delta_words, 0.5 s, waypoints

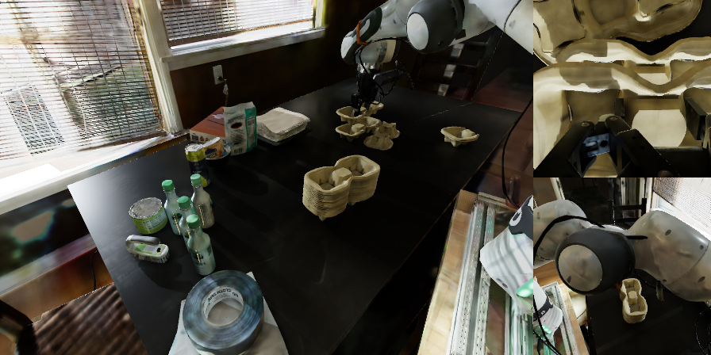R 385 441 1062, 0 100 2, -80 1 -60, 57. Camera 540, -2 58 81, 100 4 0

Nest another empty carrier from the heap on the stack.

R right 4 up 14 near 17 tipnear 1 ccw 1 tipright 1 close 40
